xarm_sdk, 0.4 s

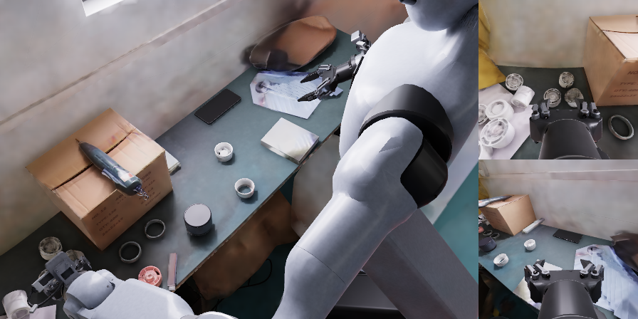R 297 -334 189, 79 20 -58, 24 -97 -1, 90. L 630 401 68, 71 -27 -65, -30 -95 7, 63. Camera 36 691 1018, 28 -62 -74, -91 -41 0
right.set_servo_cartesian([297.5, -334.3, 188.6, -178.9, -54.6, 12.8])
right.set_gripper_position(850)
left.set_servo_cartesian([629.9, 401.2, 68.3, 173.6, -48.9, -12.6])
left.set_gripper_position(599)

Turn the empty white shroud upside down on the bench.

left.set_servo_cartesian([587.1, 348.5, 85.2, 172.1, -51.2, -14.8])
left.set_gripper_position(662)
